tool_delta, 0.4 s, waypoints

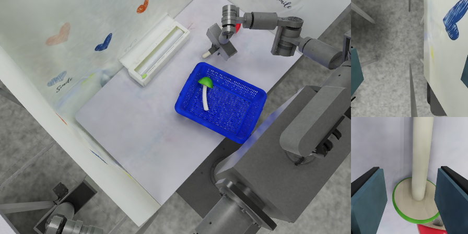R 199 1156 654, 1 96 28, -60 -22 77, 38. L -284 803 -7, -21 95 22, 70 -1 71, 82. Camera 1234, 0 96 27, 100 0 0

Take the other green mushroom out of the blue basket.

R563440406483514465507 L500500500
